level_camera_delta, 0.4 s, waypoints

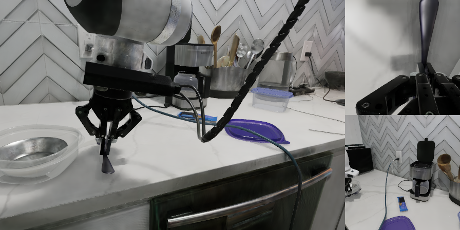R -130 216 418, -16 99 -6, -92 -17 -35, 7. Camera 254, 2 31 95, 100 -5 0

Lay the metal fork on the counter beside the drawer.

R499517500500500500493
